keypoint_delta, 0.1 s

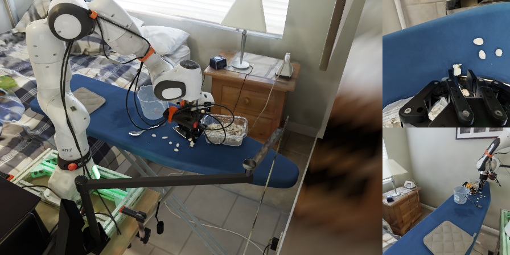R 3 883 1074, 2 100 4, -83 0 56, 30. Camera 914, 0 61 79, 100 0 0

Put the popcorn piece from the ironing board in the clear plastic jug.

R499523499496500501504501495
